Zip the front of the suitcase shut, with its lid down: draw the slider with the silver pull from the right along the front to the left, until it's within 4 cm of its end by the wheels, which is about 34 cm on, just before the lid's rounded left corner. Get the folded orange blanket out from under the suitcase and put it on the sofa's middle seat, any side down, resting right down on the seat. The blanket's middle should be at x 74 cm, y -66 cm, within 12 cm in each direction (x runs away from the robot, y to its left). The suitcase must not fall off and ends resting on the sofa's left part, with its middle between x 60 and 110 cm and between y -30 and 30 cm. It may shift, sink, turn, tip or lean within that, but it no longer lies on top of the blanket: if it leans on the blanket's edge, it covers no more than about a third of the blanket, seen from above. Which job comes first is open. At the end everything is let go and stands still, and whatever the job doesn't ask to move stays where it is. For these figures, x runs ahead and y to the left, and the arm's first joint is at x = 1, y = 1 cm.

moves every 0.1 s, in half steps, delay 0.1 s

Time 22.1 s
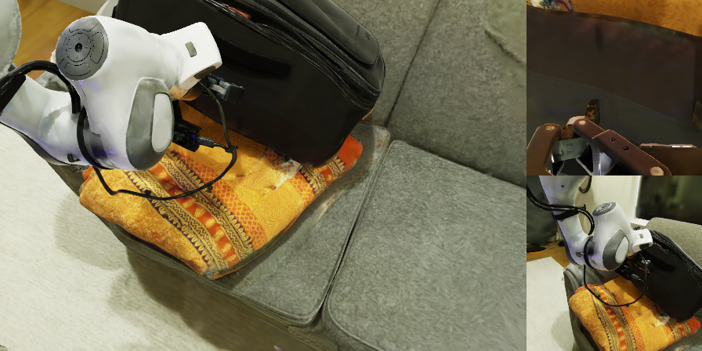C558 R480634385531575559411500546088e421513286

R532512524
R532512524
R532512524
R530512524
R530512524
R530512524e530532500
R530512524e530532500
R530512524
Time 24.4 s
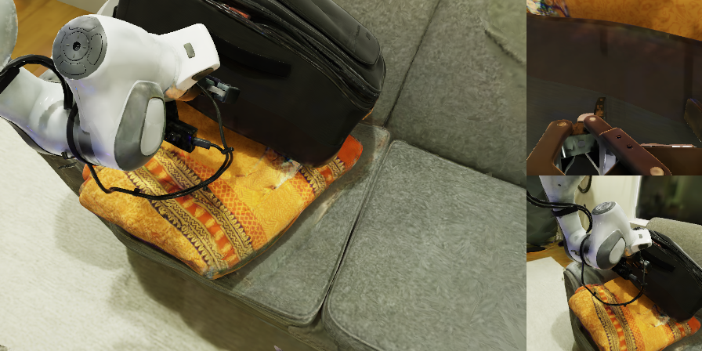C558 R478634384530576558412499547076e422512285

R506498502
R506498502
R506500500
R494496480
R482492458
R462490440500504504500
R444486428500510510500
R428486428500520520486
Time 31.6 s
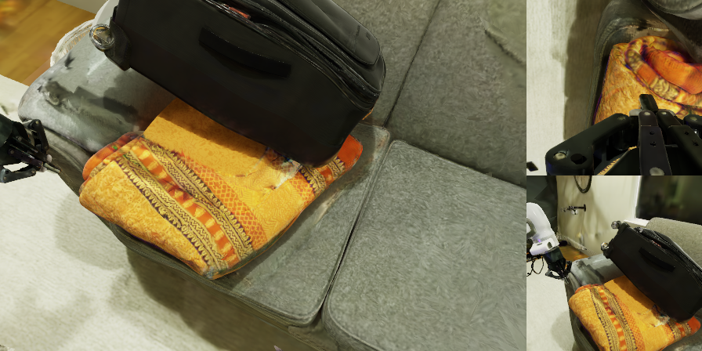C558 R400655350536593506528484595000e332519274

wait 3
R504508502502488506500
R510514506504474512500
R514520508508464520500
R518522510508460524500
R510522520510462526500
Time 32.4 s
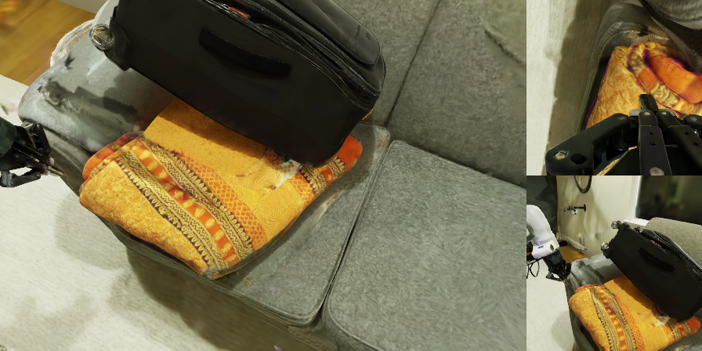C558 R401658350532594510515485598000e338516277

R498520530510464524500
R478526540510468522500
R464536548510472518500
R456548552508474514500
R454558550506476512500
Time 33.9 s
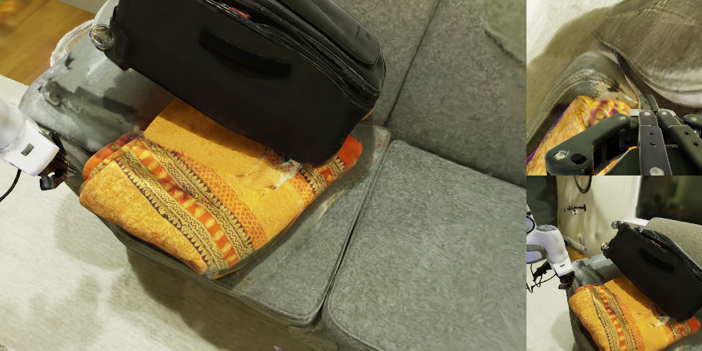C558 R395677362506597522483479596000e375522297

R510552506
R512552504
R514554502
R514554502
R512548500
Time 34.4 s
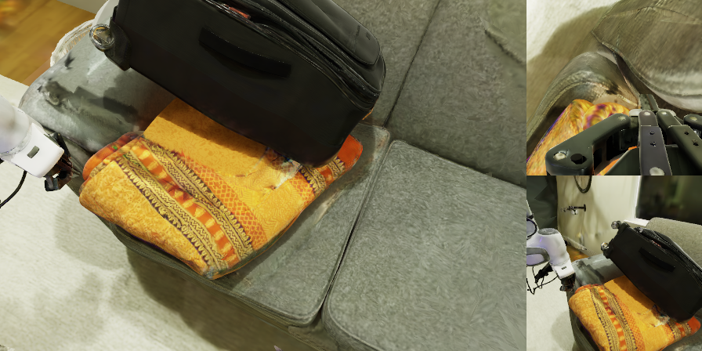C558 R396681364506597522483479596000e375525298

R510544500
R508538498
R508534498
R508534496
R508534496
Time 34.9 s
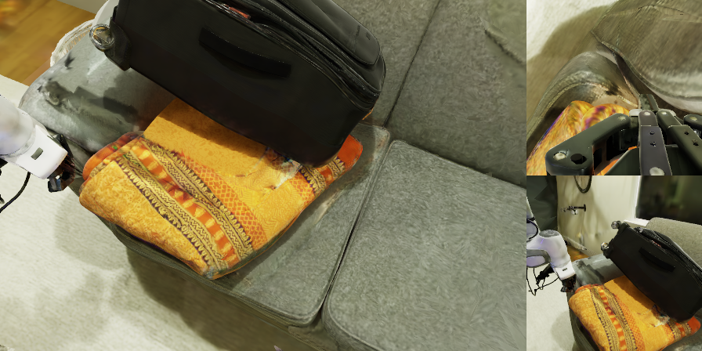C558 R396682364507597523483479596000e376528299

R508532496
R506524498
R502512500
hold
R498494502
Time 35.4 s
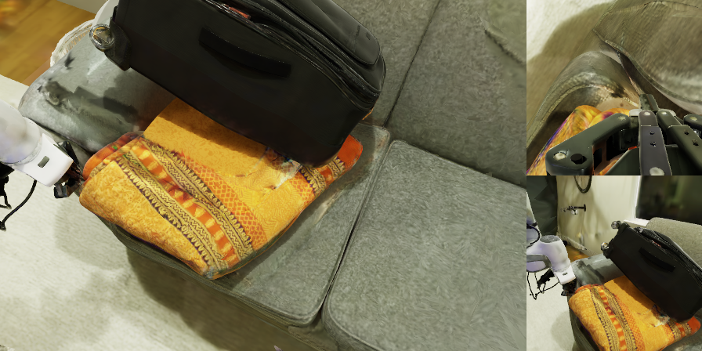C558 R398687363508597522484479597000e377531300

R498492502
R498492498
R500494496
R500494496
R500494496
R500494496
R500494496
R500494496
R514496488498502496500
R528498480494504494500
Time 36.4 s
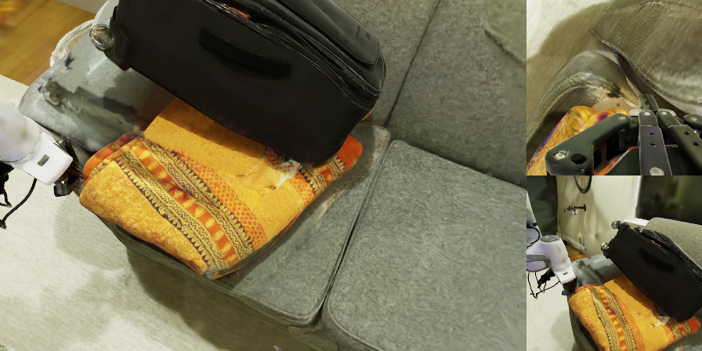C558 R397686364508597523484478596000e377531300

R542500474492504490500
R544500470492506490500
R540502470490508492500
R540504470490510492500
R548506462490510490500
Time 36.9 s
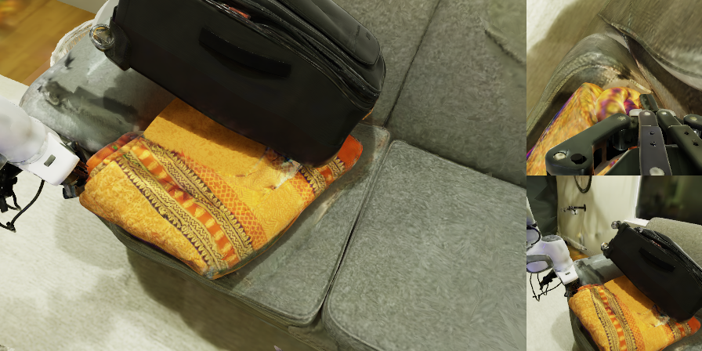C558 R404685362513597521484482597000e374531300

R556510454488510488500
R558514442488512488500
R560518432486512486500
R560522424484514486500
R562524416484514484500
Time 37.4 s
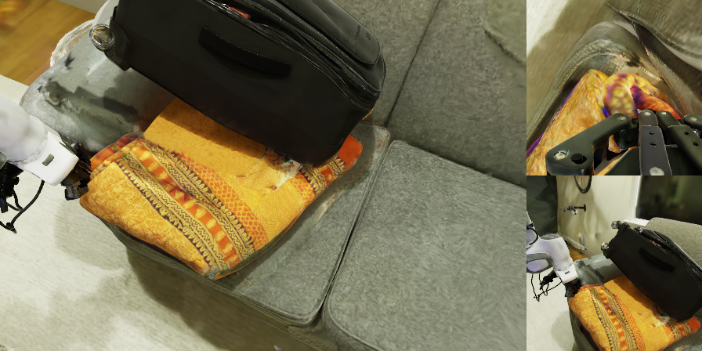C558 R408684359518597518486485598000e368531298

R564528410484514484500
R564530408482514482500
R564534406482516482500
R564536404482516482500
R570540400482516482500
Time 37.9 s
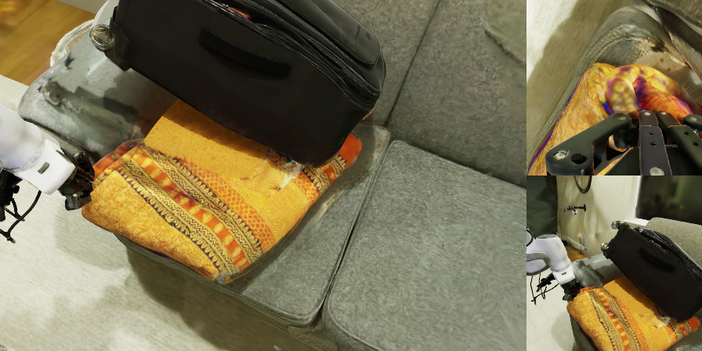C558 R412683352525596512490490599000e361531296

R577542394482516480500
R585544388482518480500
R593546380482520478500
R587546394484516482500
R500500500500500500500
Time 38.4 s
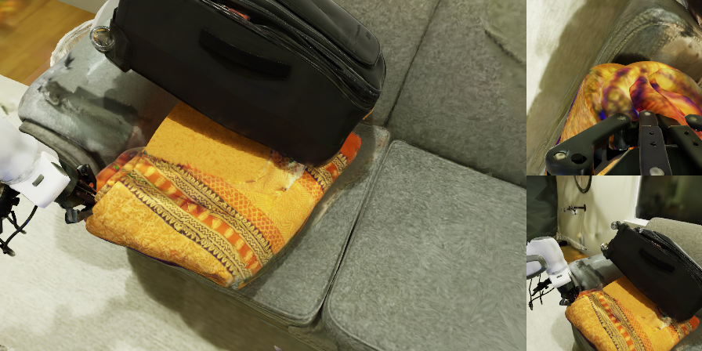C558 R416683344531595508495493600000e355532294

R500500500
R492500514
R492500514
R488514516
R486530520
R488544522
R490556524
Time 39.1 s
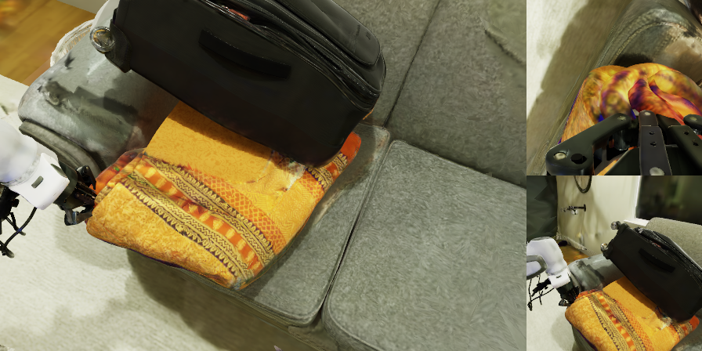C558 R416683343531595508495494600000e355532294

R510560516496502496500
R530556510494504492500e486572506
R542548498492506490500
R554540486492506488500
R558532470492506486500
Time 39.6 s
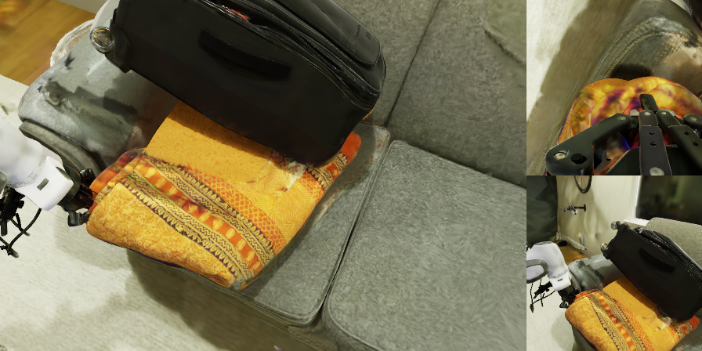C558 R415689345531595506496495600000e354537295

R562528458490508486500
R568524446490508484500
R572522438488508484500
R572518434490508484500
R570516434490508484500
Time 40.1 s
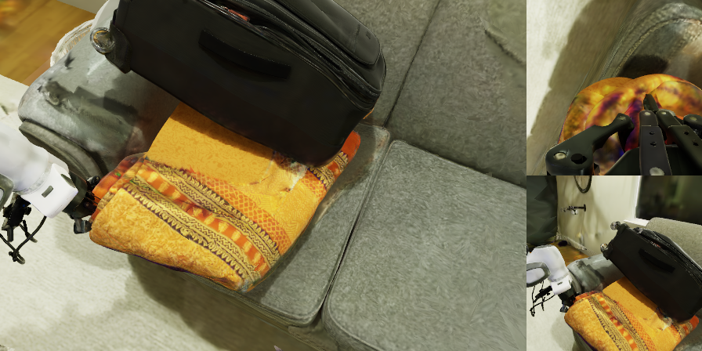C558 R419691340535594503499497600000e353540295

R568512436492508484500
R566510438492508484500
R566508440494506484500
R570506442494508484500
R572504440496508484500
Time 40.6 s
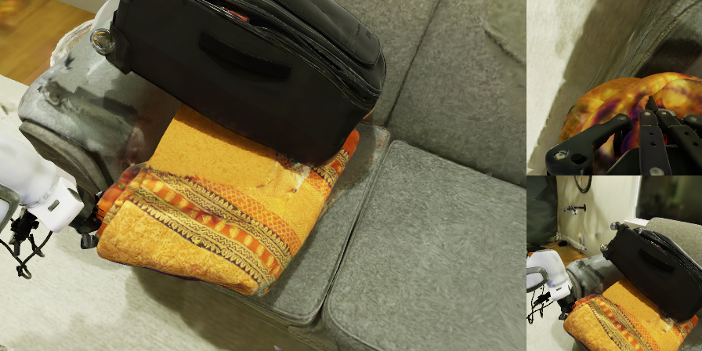C558 R425692331538592497502502600000e353542295

R576504440496508484500
R576504440496508484500
R578504440498510484500
R580506442498510486500
R580506446500508486500
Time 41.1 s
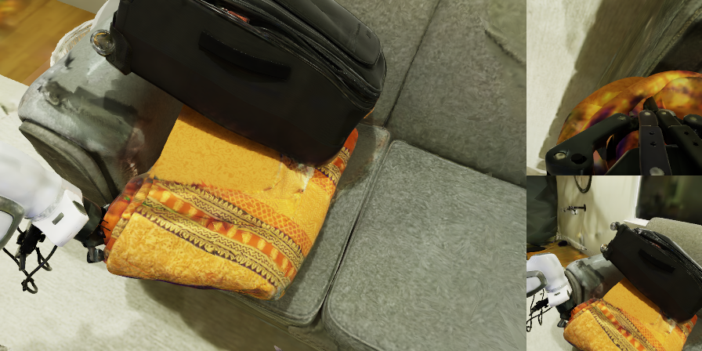C558 R431692324541591494505504600000e354543295

R580506448500508488500
R580506450500506490500
R582506450498504492500
R582504450498504492500
R582504450498504494500
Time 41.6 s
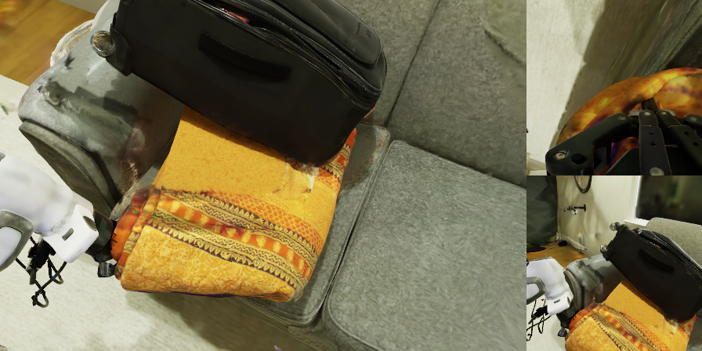C558 R439692316544589492509505600000e360543298

R580502452500504494500
R580500454500504494500
R580498456500504494500
R578498458
R576496462
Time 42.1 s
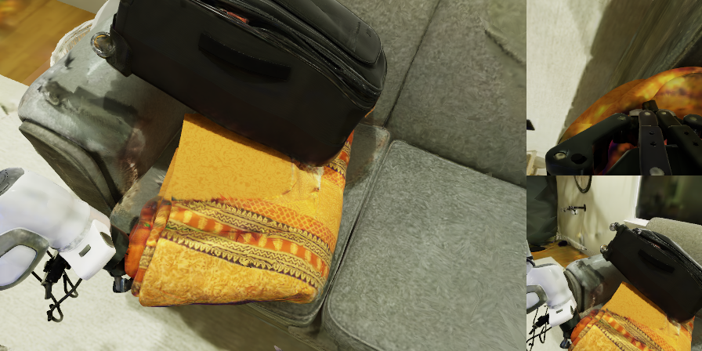C558 R447693310545589491511505599000e370543301

R576496464498502496500
R576496464
R576496466
R576496466
R576496470
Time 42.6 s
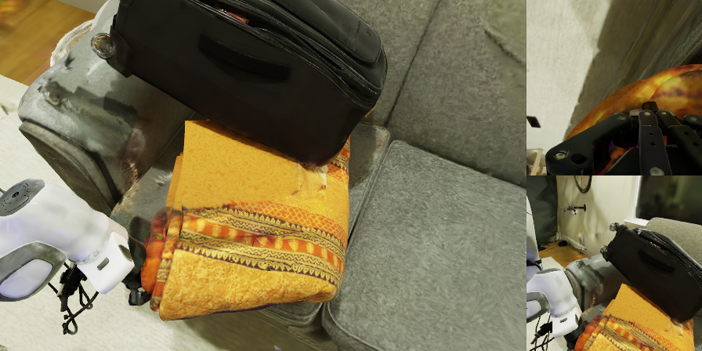C558 R456693304545589489513506599000e381543302

R574496472
R576496476e570504498
R576494478e566504496
R576492478
R578490478502502492500
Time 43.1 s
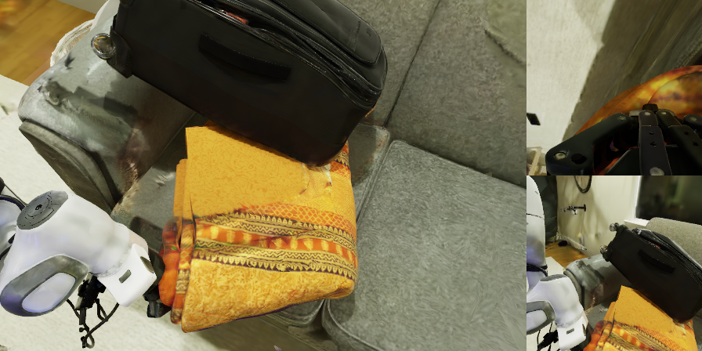C558 R464694299544589489512507599000e393543302

R580490478502502492500
R582492480502500492500e562510490
R584494482502496492500
R586496484502494492500
R586498486502492494500
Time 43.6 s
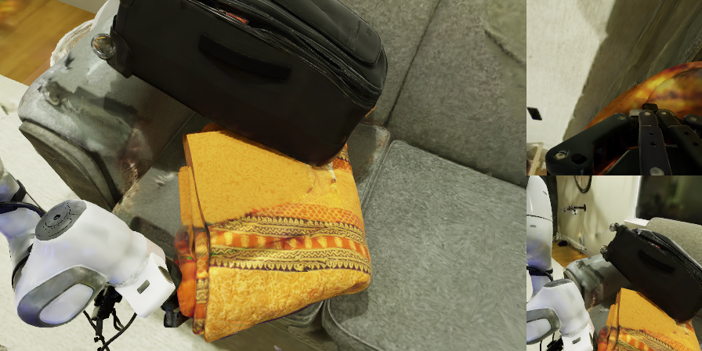C558 R473693294545588488512507599000e401542301

R586500490502490494500
R582502494502488494500
R582504496504488494500
R584504498504488494500
R588504500504488492500e558522480
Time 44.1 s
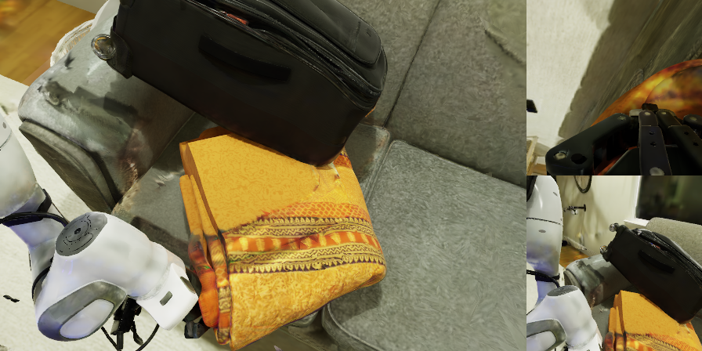C558 R482692290546588489507508599000e411542299

R592504502504488492500e554524480
R596502504504488492500
R600502506504490490500
R602504509504490490500
R604504511504488488500
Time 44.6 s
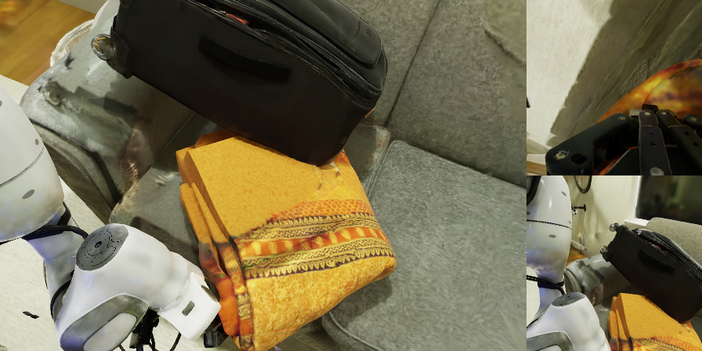C558 R490692287546588491502509600000e419543296

R604506513504486488500
R604506517504486488500
R606506521504484488500
R608506523506484488500
R608508527506484488500
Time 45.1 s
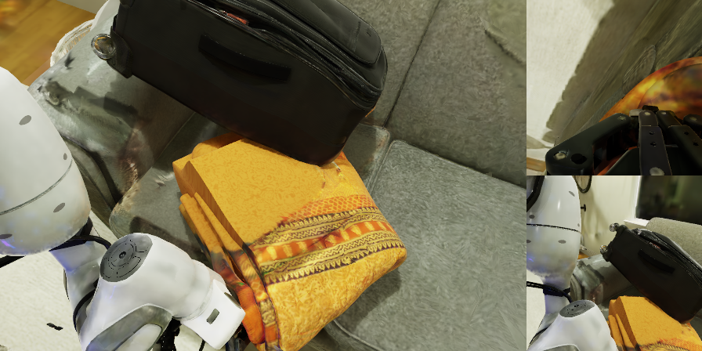C558 R500692284547588492498510599000e426544292

R610508529506484488500
R610508531506484488500
R610508535506482488500
R608506537506482488500
R606508541504482488500
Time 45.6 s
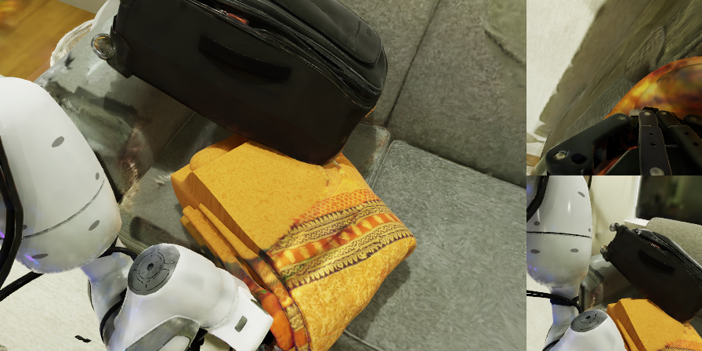C558 R509692282548588494494510599000e432545289

R604508543504482488500
R600508546504482488500
R598510548502482490500
R580510548504484490500
R576510548504486492500
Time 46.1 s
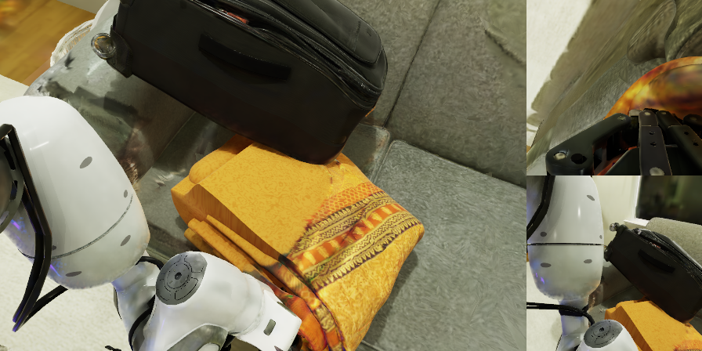C558 R520691282551586496489511599000e437547285

R572510550504486492500
R570510550502486492500
R560510550502486494500
R556512550502486494500
R554512550504486494500
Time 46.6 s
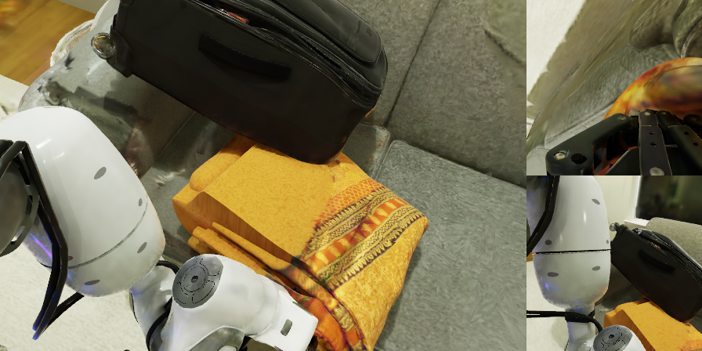C558 R526691282553585497486512598000e440549283

R554512550504488496500
R554512550504488496500
R554510550504488496500
R550510550504488496500
R544510550504490496500
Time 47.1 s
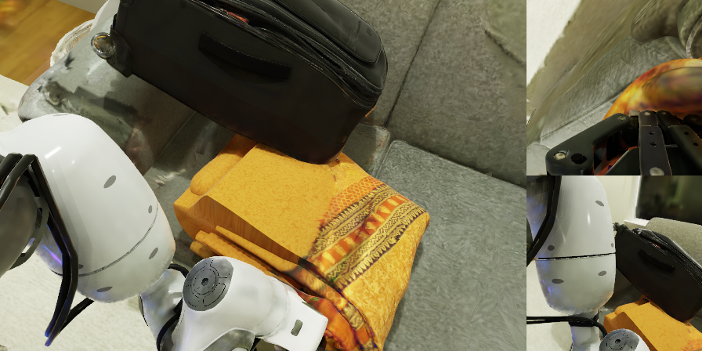C558 R530691282553585498484512598000e441551282

R538510550504490496500e500532498
R532512550504490496500
R530512550504492496500
R526512550504494496500
R524512550504496496500
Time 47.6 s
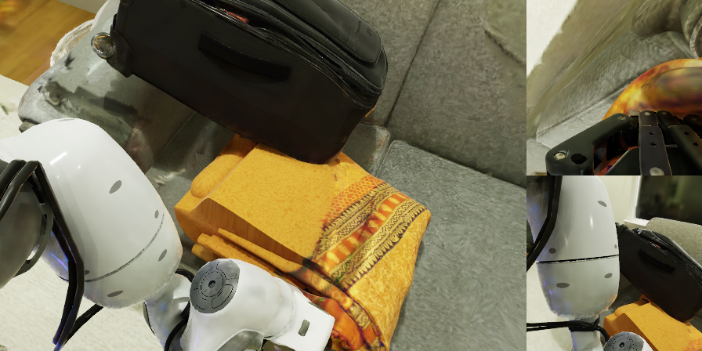C558 R532691283553585499482513598000e442551281

R522512550504496496500
R522512548504496496500
R522512548504496496500
R520512548504496496500
R520512548504496496500
R520512548504496496500
R520512548504496496500
R518512548504496496500
R518512548504496496500
R518512548504496496500
R518512548504496496500
R500500500500500500500
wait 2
R500500504
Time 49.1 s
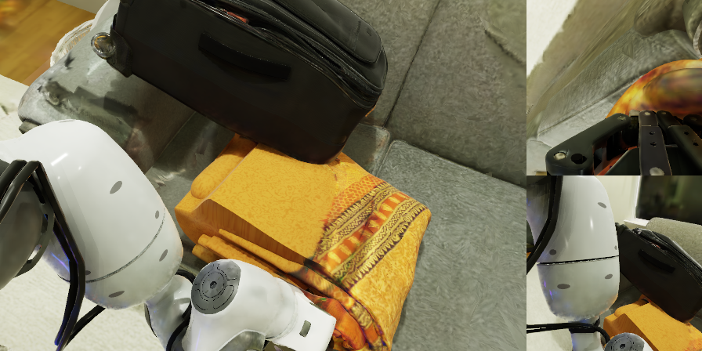C558 R533691282554584498482513598000e442552281

R498500508
R498500508
R498500506
R498500506
R498502506
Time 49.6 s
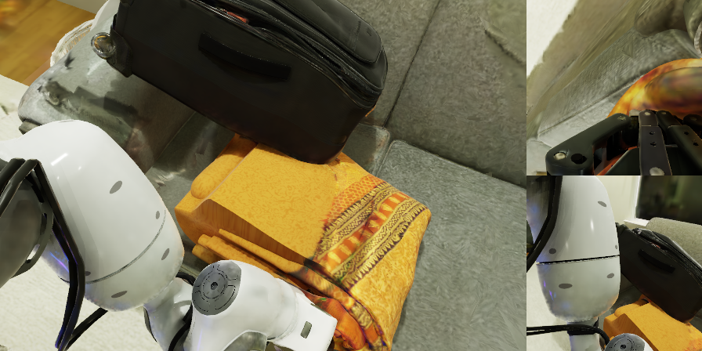C558 R533691282554584499482513598000e442551281

R500502506
R500502504
R500502504
R502502504
R502502502
R488494490
R476486478
R458460476502500502500
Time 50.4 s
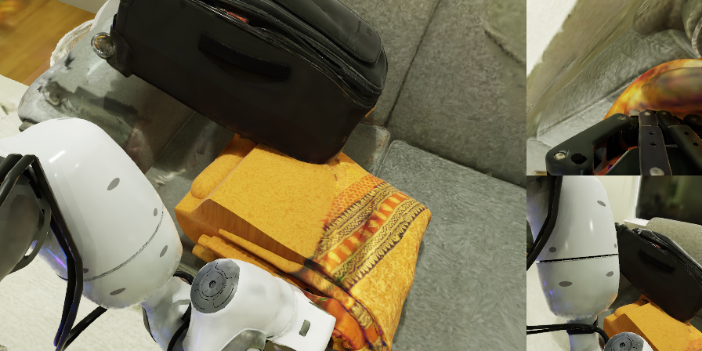C558 R532691282554584499482513598000e441550282

R442438476502502506500
R426410488502504510500
R414392500504506514500
R406396516504506516500
R398410525502504516500
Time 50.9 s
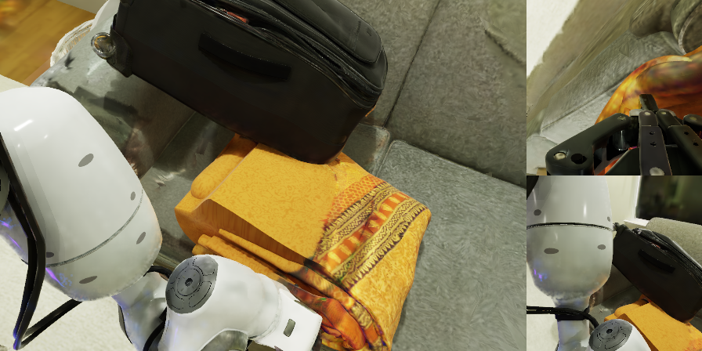C558 R524679283552585501482510598000e438539284

R396426527500504516500
R394442527498506516500
R398448527498506516500
R402450526498508514500
R428460512498508512500
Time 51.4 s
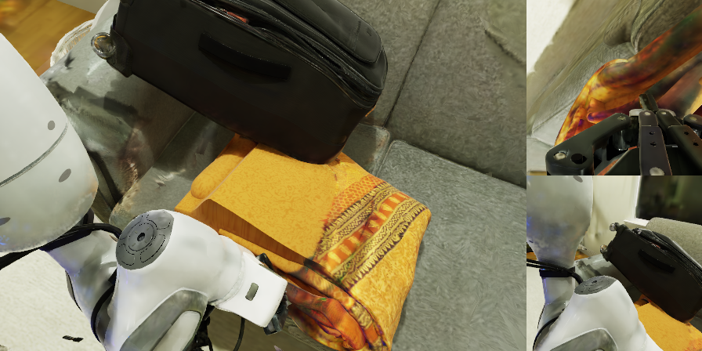C558 R508669293547588503481507598000e428523286

R428460512496508512500
R428460514496508512500
R422456522498508512500
R436462514498508510500
R432470518498506508500
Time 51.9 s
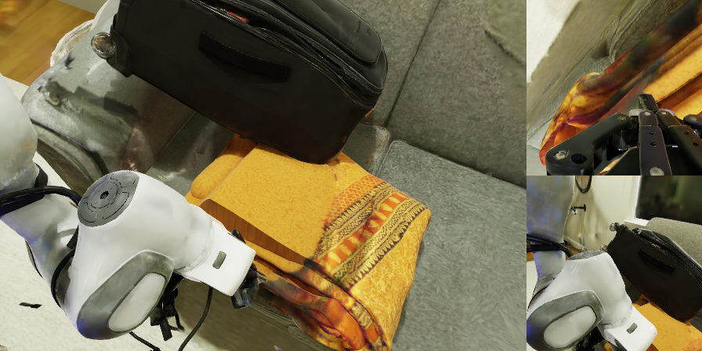C558 R498663300543590503481506598000e420516288

R430476522500506508500
R424482530500508506500
R442486516500508506500
R440492522500506506500
R438498526500506506500
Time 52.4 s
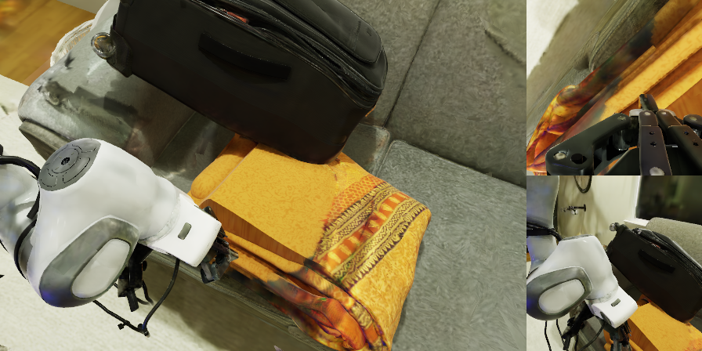C558 R486661309542591504482504598000e410511290

R432502534502506506500
R444502526500506506500
R440504530502506506500
R438506534502506506500
R432508542502506506500
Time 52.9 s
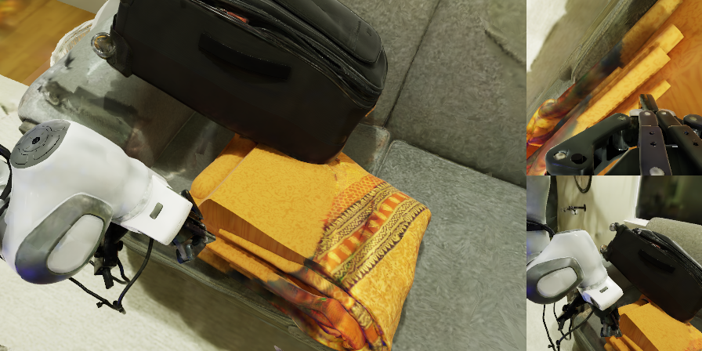C558 R476661318541591506482501598000e402511292

R446508532502506504500
R444510538502506504500
R444514542502506504500
R440518550502506504500
R456518538502506504500
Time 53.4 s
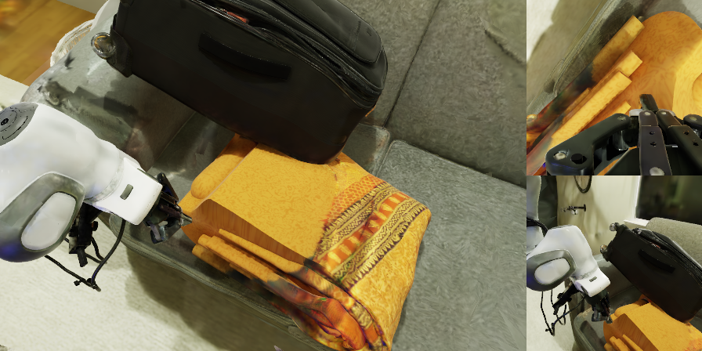C558 R464661327539591509482498598000e394511293

R464528544502506502500
R472536550504506500500
R476542558504504498500
R478552568504504496500
R484558574506504496500
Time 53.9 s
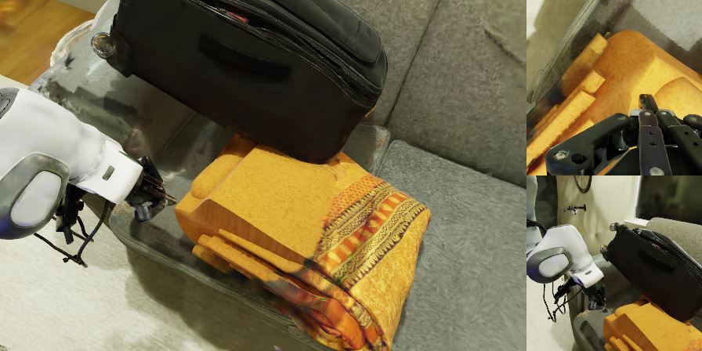C558 R455664339540591513482493598000e385517296

R490560576506504494500
R498562576506504494500
R500562578506502494500
R502562578506502494500
R506562580506502492500
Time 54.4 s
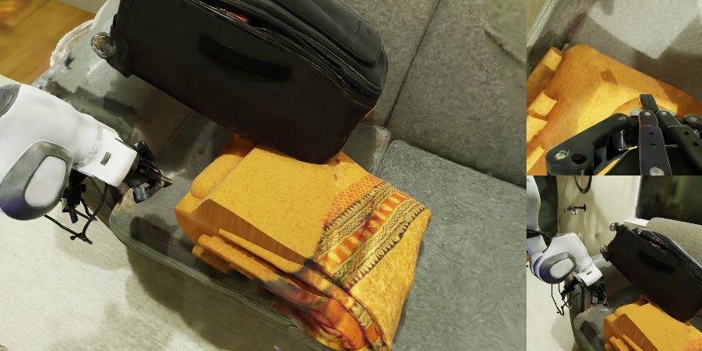C558 R450672355542589519481488597000e379529300

R508564580508504492500
R510558572506504492500
R522560568506502492500
R536562568504502492500
R550562566504502494500
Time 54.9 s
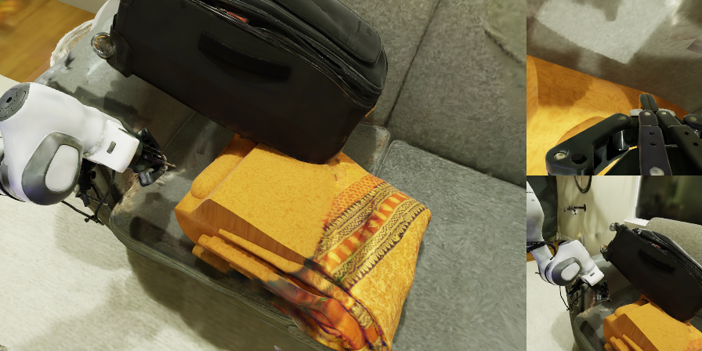C558 R450679368546586524480484597000e375542301

R560564566504502494500
R548552546504504496500
R546552542504504498500
R544550538504504498500
R542548536
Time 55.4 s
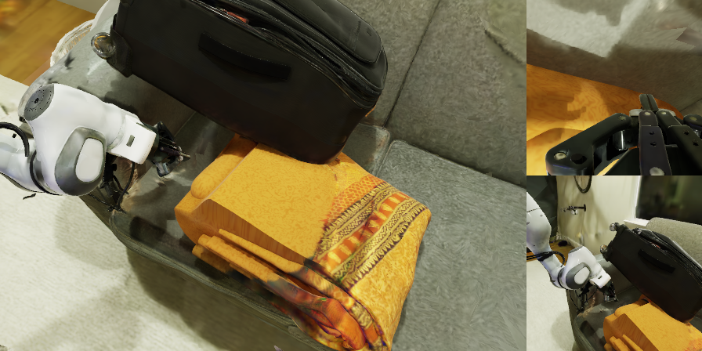C558 R456685378549583527478482596000e376555302

R536540526
R532538522502504500500
R530536518
R530534516
R528532512
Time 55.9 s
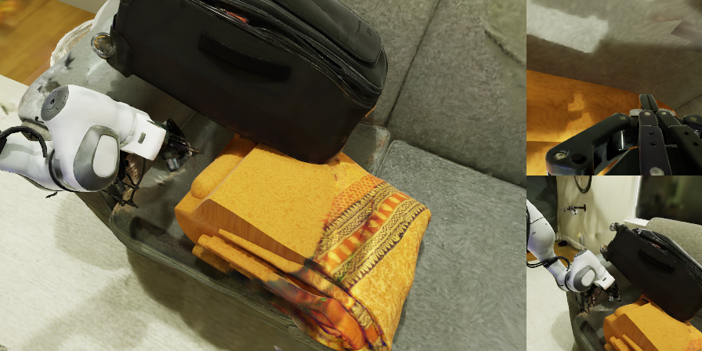C558 R460689384551581528477481596000e379564301

R528530510500504502500
R528530508
R526530508
R526528506
R522526502
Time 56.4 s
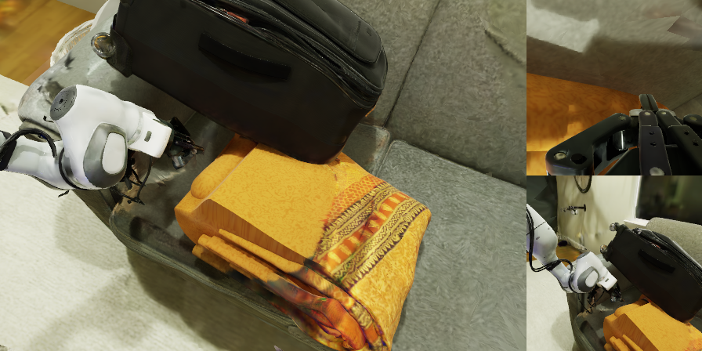C558 R462691387552581529477481595000e381568300

R520522498
R518520494
R516518492
R516518490
R514514492
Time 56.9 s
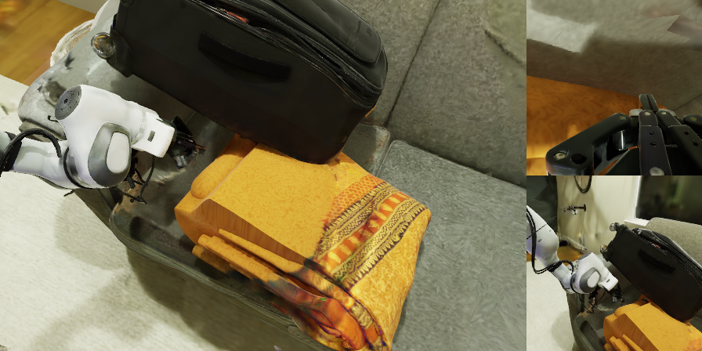C558 R463693388552581528478481596000e382570300

R510510494
R504506498
hold
hold
R496498500
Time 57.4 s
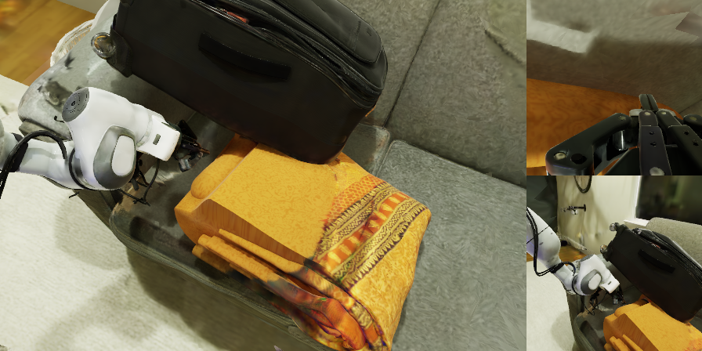C558 R465695387551581527480480596000e384572299

hold
hold
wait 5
R506498484
R516496472
R524494462
